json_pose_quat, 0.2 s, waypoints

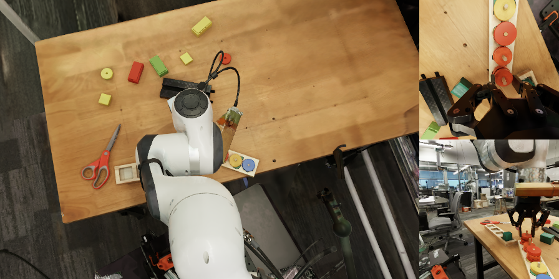R 377 -121 51, 0 0 -100, -70 72 0, 35. Camera 119 -40 1118, 23 -11 -97, -44 -90 0
{"arm": {"position": [0.377, -0.121, 0.051], "rotation": [0.000, 0.376, -0.927, 0.000], "gripper": 0.035}}

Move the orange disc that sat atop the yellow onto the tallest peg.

{"arm": {"position": [0.378, -0.123, 0.047], "rotation": [0.001, 0.372, -0.928, 0.001], "gripper": 0.000}}
